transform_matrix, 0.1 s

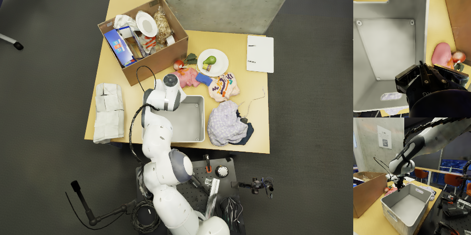R 743 71 170, 13 -2 -99, 99 -7 13, 6. Camera 276 76 1428, 25 -2 -97, -6 -100 0
matrix: 0.068 0.989 0.130 0.743 0.998 -0.066 -0.019 0.071 -0.010 0.131 -0.991 0.170; gripper: 0.006

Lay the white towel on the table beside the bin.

matrix: 0.102 0.994 0.034 0.743 0.995 -0.103 0.002 0.065 0.006 0.034 -0.999 0.148; gripper: 0.000
